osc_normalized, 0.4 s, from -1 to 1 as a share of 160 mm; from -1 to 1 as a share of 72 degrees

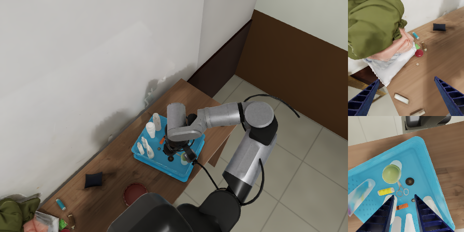R 286 -306 119, -4 0 -100, 8 100 -1, 41. L 245 402 204, 73 -35 -59, -43 -90 0, 103. Camera 25 -61 1063, 37 -34 -87, -70 -71 -2

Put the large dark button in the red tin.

[0.045, 0.031, -0.009, 0.000, 0.008, 0.023, 0.22, 0.000, 0.000, 0.000, 0.000, 0.000, 0.000, -1.00]
